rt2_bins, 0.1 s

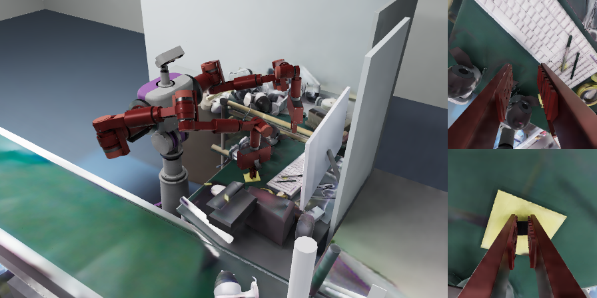R 466 52 21, 0 -1 -100, -42 -91 1, 9. L 562 260 213, 4 3 -100, 59 -81 0, 24. Camera 1208 -1304 1229, -46 69 -56, 83 56 0

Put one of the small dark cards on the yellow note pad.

0 127 128 127 128 129 128 255 128 128 128 128 128 128 187
